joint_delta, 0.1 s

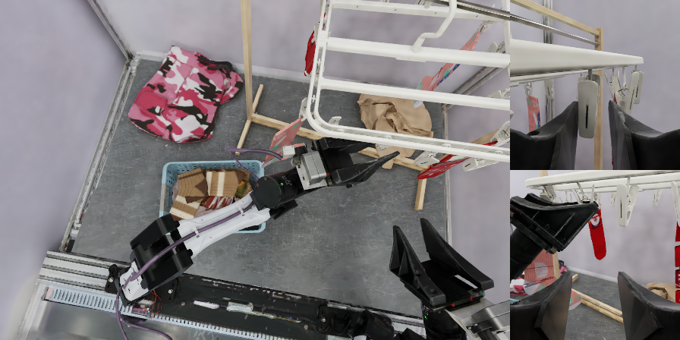R joints -23 23 30 26 -41 23, 224 -259 388, 83 38 40, 42 -91 0, 45. L joints -51 124 97 74 9 -9, 350 -187 431, 30 -62 72, -90 -43 1, 27. Camera 149 0 858, 28 5 -96, 17 -99 0

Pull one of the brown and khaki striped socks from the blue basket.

R500500500500500500501 L503500473528507497501
